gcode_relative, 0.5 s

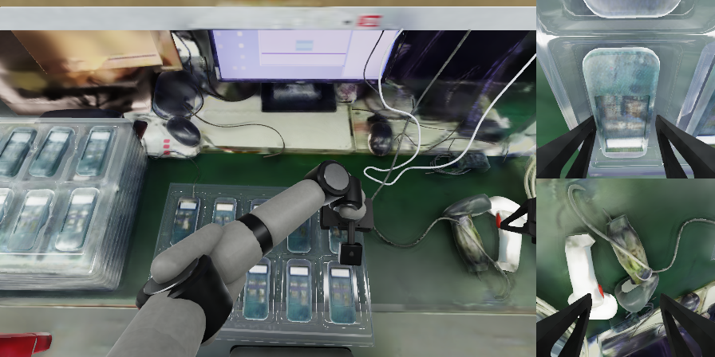R 390 -404 130, 19 25 -95, 28 91 29, 72. L 451 -82 16, 9 1 -100, 6 100 1, 61. Camera 194 78 700, 48 1 -88, 1 -100 -1

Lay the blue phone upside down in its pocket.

T1 G91 G1 X0.0 Y0.0 Z0.0 A0.0 B0.0 C0.0 S72.5
T2 G91 G1 X-0.3 Y0.1 Z0.7 A0.3 B0.0 C0.1 S42.9
